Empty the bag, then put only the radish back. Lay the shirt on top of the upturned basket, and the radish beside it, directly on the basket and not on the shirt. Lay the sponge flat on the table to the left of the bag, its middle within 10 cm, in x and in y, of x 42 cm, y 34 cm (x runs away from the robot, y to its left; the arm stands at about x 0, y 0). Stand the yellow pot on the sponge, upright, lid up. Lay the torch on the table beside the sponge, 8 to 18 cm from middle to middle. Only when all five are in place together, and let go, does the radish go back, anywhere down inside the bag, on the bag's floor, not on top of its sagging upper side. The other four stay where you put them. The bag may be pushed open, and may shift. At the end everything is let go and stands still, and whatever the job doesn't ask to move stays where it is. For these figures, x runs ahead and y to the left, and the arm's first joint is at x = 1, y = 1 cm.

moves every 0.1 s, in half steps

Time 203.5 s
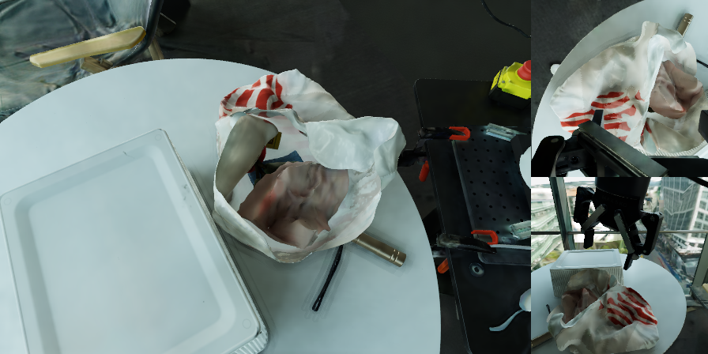C563 R542569359496596473491472404089e654478333

R496520480510500500460
R494540458519500498460
R490572424533500496460
R489594401546500493460
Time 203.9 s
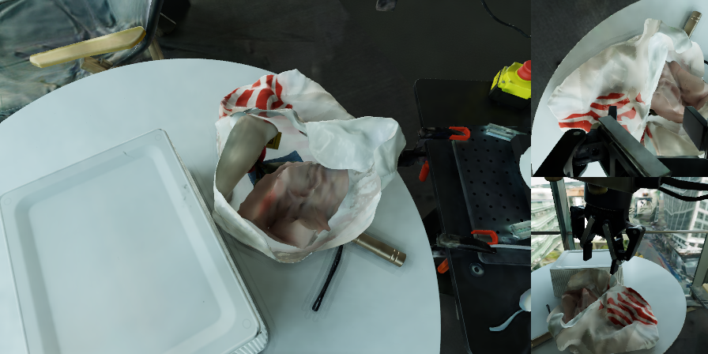C563 R540575352497598481492481402061e653478331

R488608384555500494460
R487612379557500495460
R487614382557500497460
R483616387556502496464
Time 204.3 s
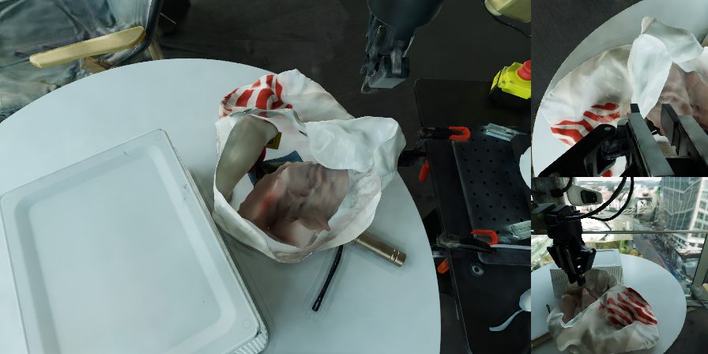C563 R539592333500599510493510401022e647477326

R478616390556502496474
R473616388556502496484
R467622398553502496493
R461628408553502496500
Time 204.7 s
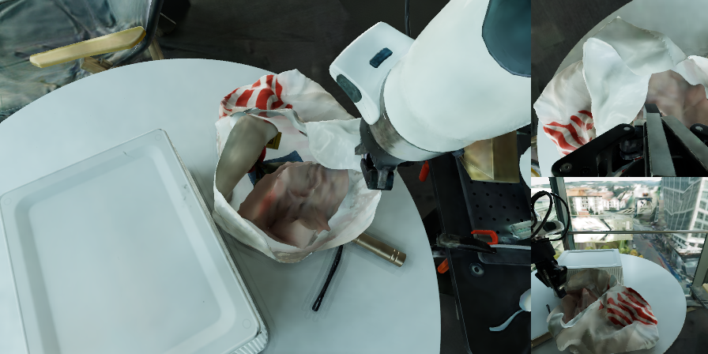C563 R539610316501592538494538408000e629478321

R464630446537504495500
R467630478522504495500
R472616513510506497500
R475600530507504499500
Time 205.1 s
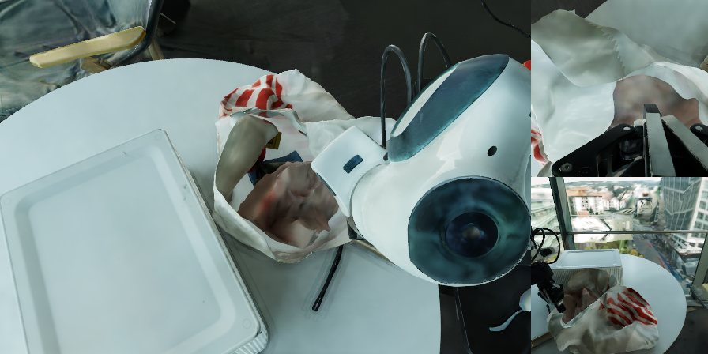C563 R537629311504587548495549413000e607484320

R477562526
R480532516
R479508506
R480496504502500506500
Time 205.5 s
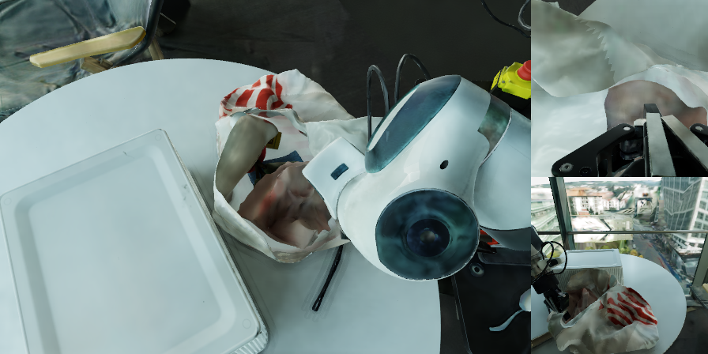C563 R537635313506587549495549413000e600487321

R481494505502500506500
R484494505
R488496504
R493498503
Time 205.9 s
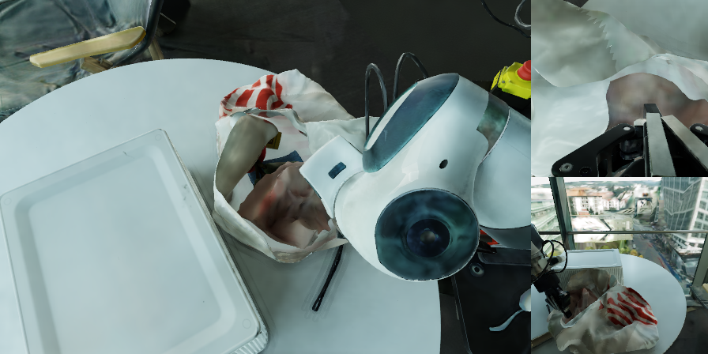C563 R535635314504587549494550413000e600487321

R497500503
hold
hold
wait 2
R502502519
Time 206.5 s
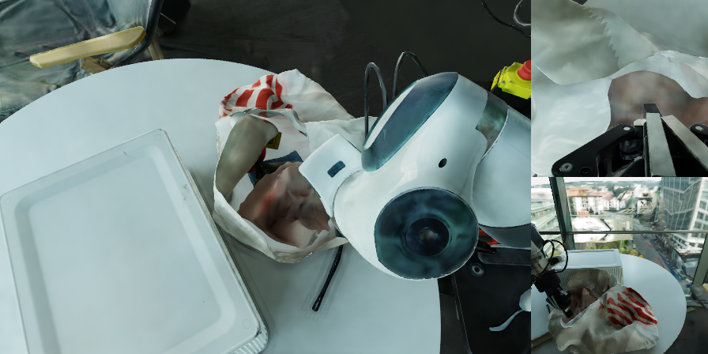C563 R535635314503587550493550414000e600487321

R504504540
R507498559
R511490571
R513462567
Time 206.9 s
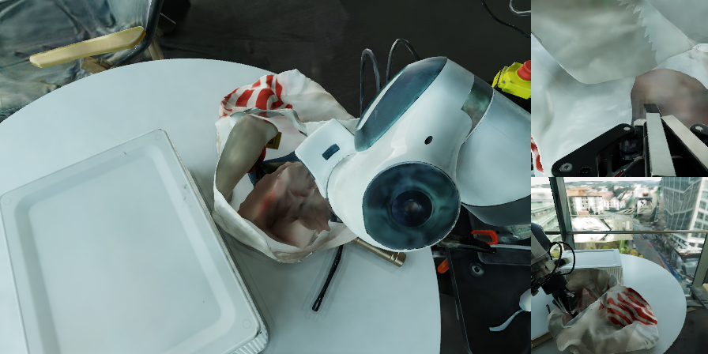C563 R534635322504586550492551414000e601487322

R515434563
R513404567
R517384571
R524376586
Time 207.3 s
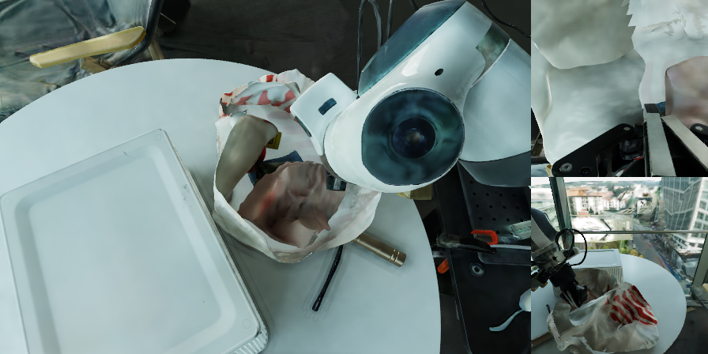C563 R531624332502586550492550414000e609483324

R532376600
R540394619498500494500
R546412630498500494500
R549444640497500493500
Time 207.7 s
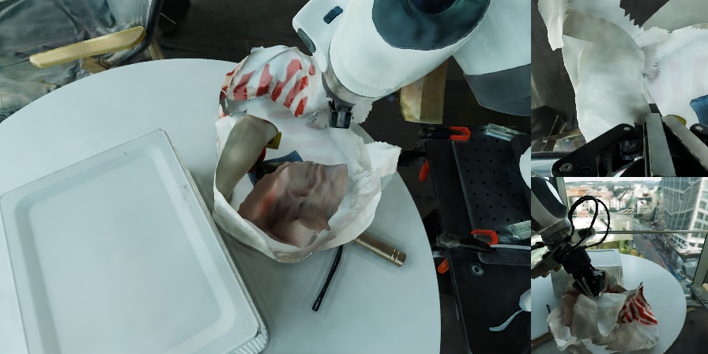C563 R532609350502586551491551414000e622479326

R547472644492498493500
R541506639485496497500
R535530636480496498500
R530550617476494499500
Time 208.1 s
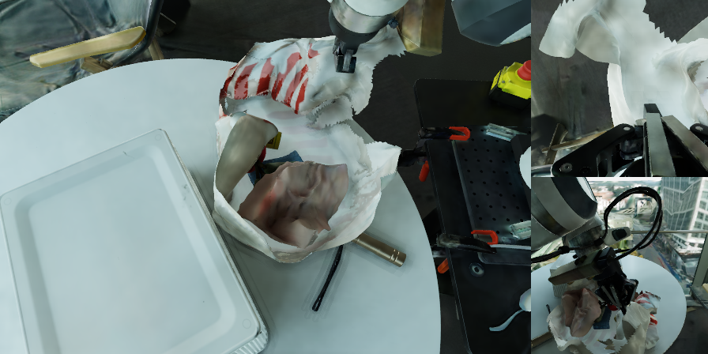C563 R536609372503589545490545411000e626478330

R522560598473494499500
R513544538472488497540
R506524482471486495540
R498494422471480495540
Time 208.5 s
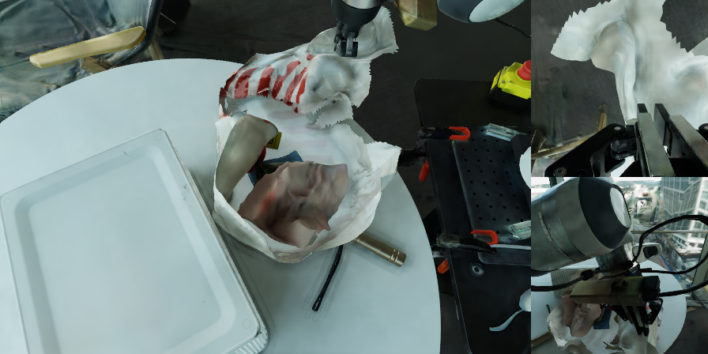C563 R538615381503594535493535407013e623479334

R495472386470476498540
R497474356470472498540
R505478341472472497540
R514500329472472494540
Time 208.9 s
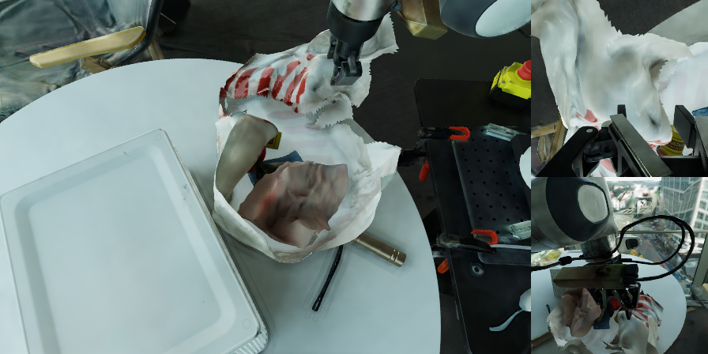C563 R534614360499598520506520402055e626478331

R517518327472474494539
R517532327472474494530
R512538331472474494521
R507536356475476497511
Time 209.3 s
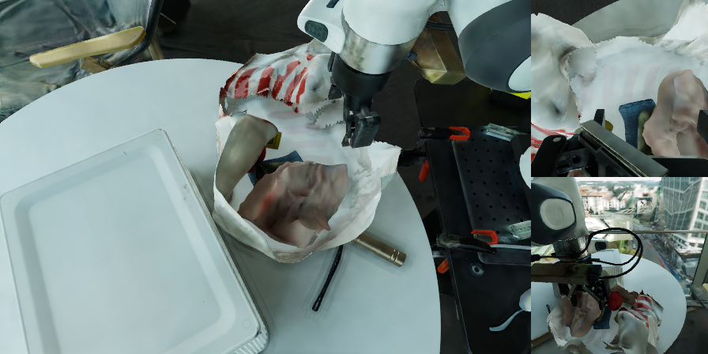C563 R534618334499600508518508402088e626478328

R503534379477480498500
R503526428486488499500
R504516463492492499500
R504506486494496499500
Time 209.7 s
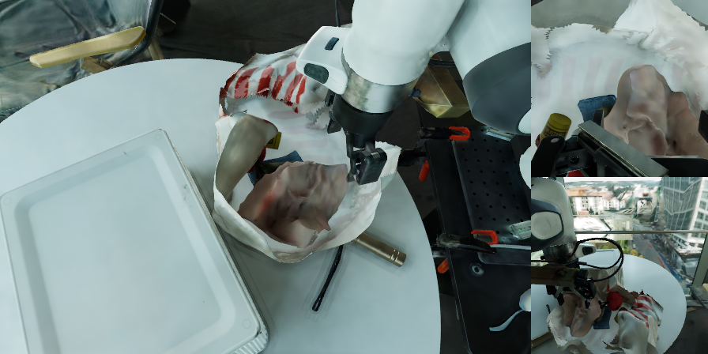C563 R535621323500600503524503403089e622479326

R502502493494496499500
R502498493494498499500
R502498493494498499500
R502498496
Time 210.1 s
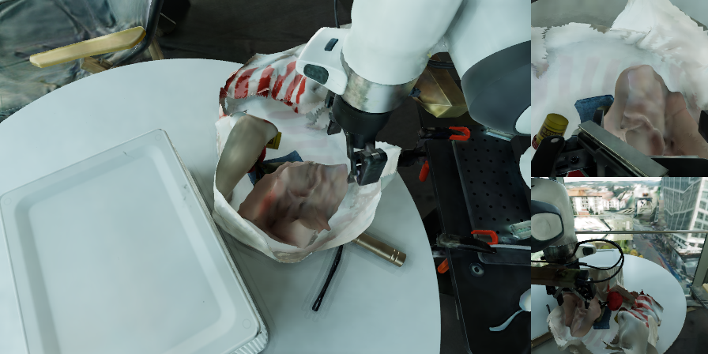C563 R535622322500600501525501403089e622479326

hold
hold
hold
hold
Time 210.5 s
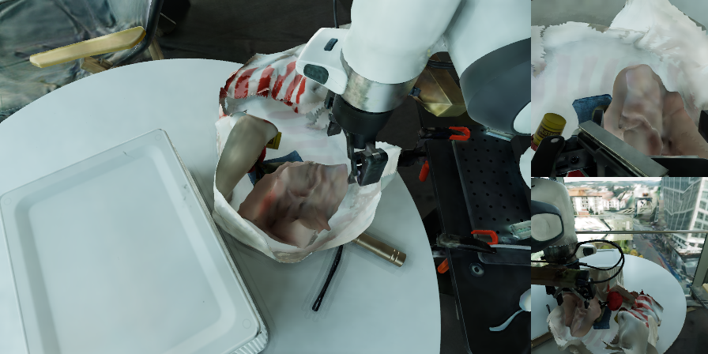C563 R535622322500600500525500403089e622479326

hold
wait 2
R502526499
R500554497
R500592497
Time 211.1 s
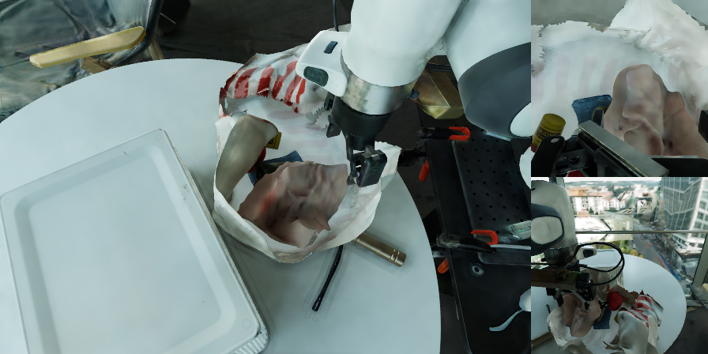C563 R535624322500600500525500403089e619479326

R500624497
R502630499
R498622501
R495596504
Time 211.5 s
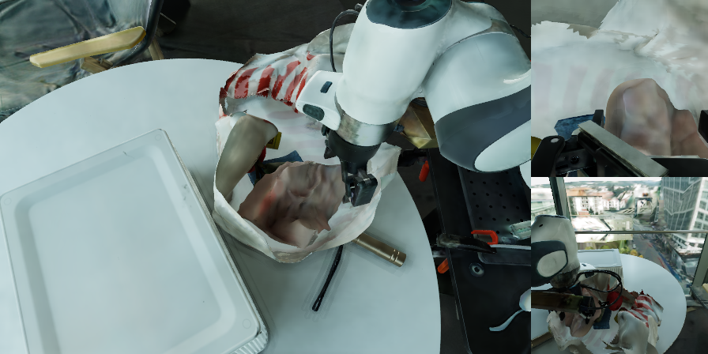C563 R536638321500600499526499403089e607483327

R492572506
R488550507
R487536506
R487528506
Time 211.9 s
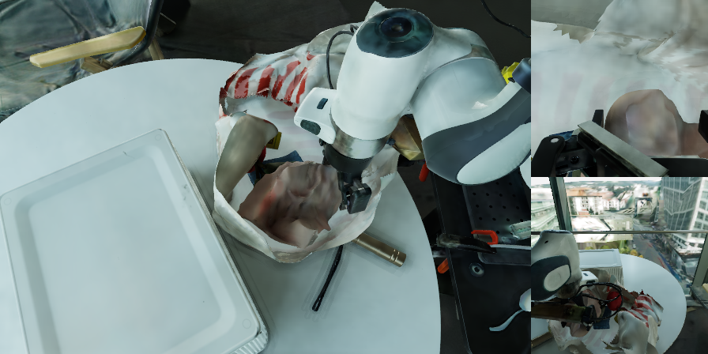C563 R536647321501600498526498403089e599488327

R488526504
R489522506
R491518505
R491514505
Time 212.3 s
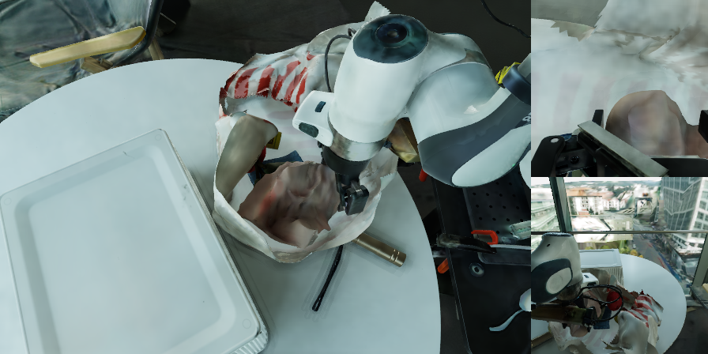C563 R536649321501600498526498403089e597489327

R493510503
R493510503504502502460
R494508502503502500460
R497508500503502500460
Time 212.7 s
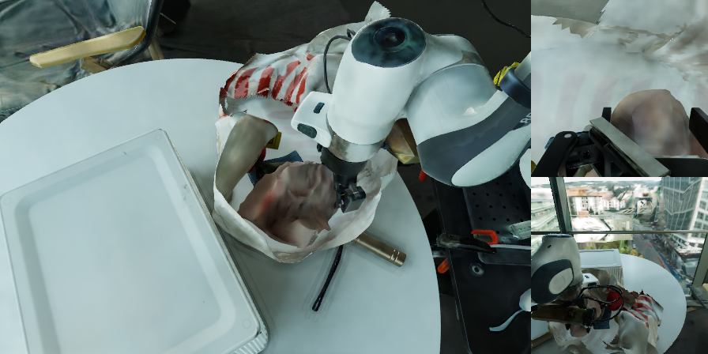C563 R535650322500600500525500403071e596489327

R497504500500502500460
R500502500500500500460
R503504503500500500460
R504506502500500500460
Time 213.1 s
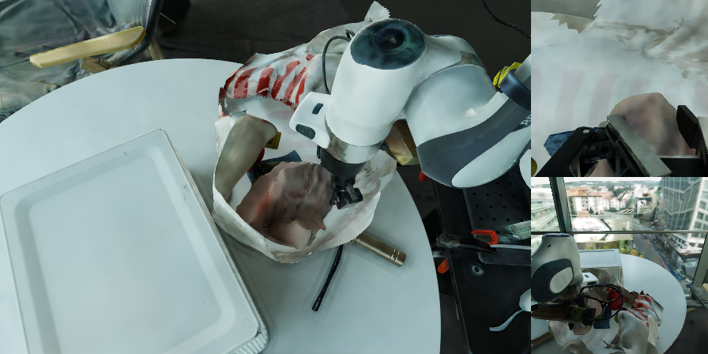C563 R534649321500600500525500403054e596489327

R504506502500500500460
R506506501499500498460
R506506501499500498460
R506506501
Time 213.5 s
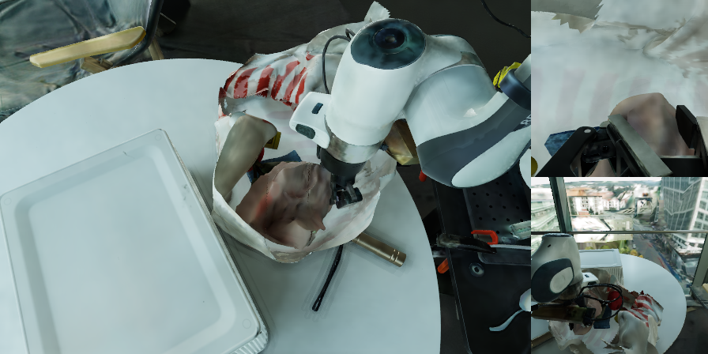C563 R534649321499600500525500403053e596489327

R506506501
R506506501
R506506501
R506506501
R506506501
R506506501
R506506501
R506506501
R506506501
R506506501
R506506501
R506506501
R506506501
R506506501
R506506501
R506506501
R513478503
R518452506
R526418507
R538390508500500497460
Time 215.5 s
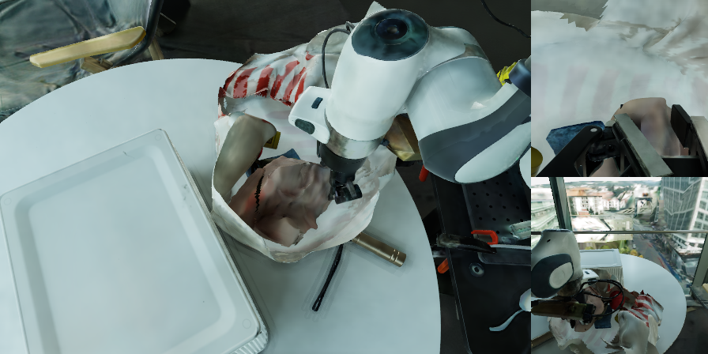C563 R533645322499600501525501403042e600487327

R543370509499500498460
R549358507499500498461
R548352502497498500464
R548352499496496501466
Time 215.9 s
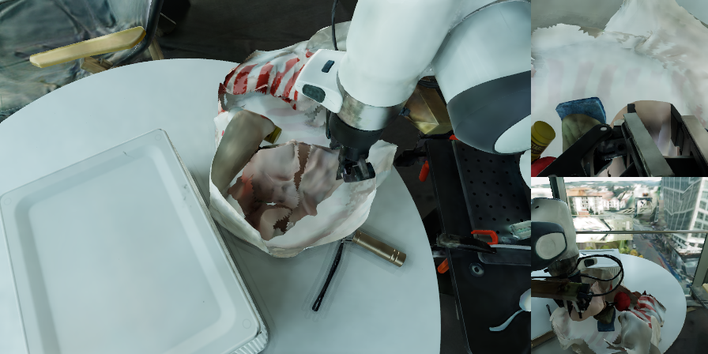C563 R535628323499600502524502403032e617480327

R541338490492492506469
R536324481491486508469
R525314467489482512469
R513308456487480513490
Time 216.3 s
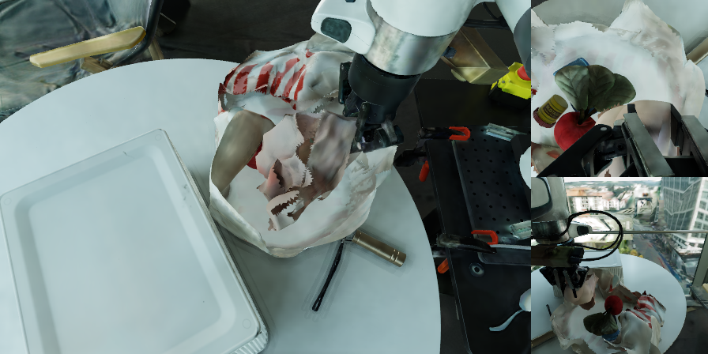C563 R535604322495600500528502404032e638477327

R484322436485478517490
R460340419484474518490
R428386399484470518490
R404424385484468518490
